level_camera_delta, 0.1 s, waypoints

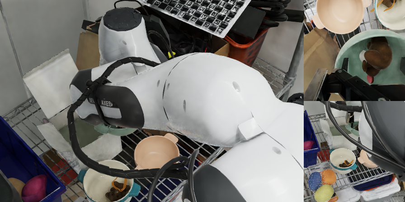R -74 838 680, -6 99 16, -87 2 -49, 83. Camera 1030, 0 76 65, 100 0 0

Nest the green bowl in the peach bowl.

R569526475503528504506
